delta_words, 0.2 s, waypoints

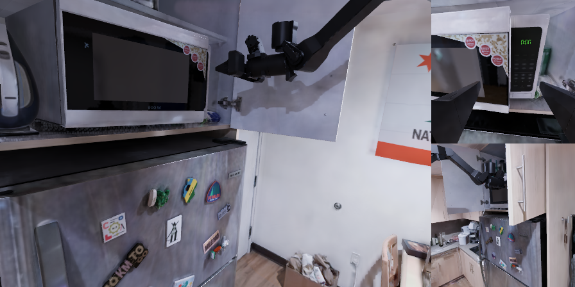R 30 -84 756, -82 8 56, 57 4 82, 86. Camera 103, 1 19 98, 100 -5 0

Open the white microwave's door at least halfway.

R left 1 down 21 away 15 tipaway 3 ccw 1 tipleft 2
